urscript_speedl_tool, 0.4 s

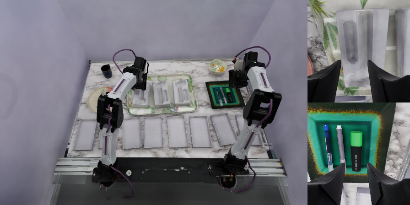R 454 864 618, -3 92 40, 100 0 6, 39. L -126 874 628, -4 89 46, 99 9 -8, 48. Camera 962, -3 86 51, 100 3 0

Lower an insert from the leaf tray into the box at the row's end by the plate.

speedl(in_tool([0.000, 0.000, 0.000, 0.00, 0.00, 0.00]), a=5) # right
rq_move(135) # right
speedl(in_tool([-0.002, 0.061, 0.017, 0.01, 0.01, 0.03]), a=5) # left
rq_move(108) # left
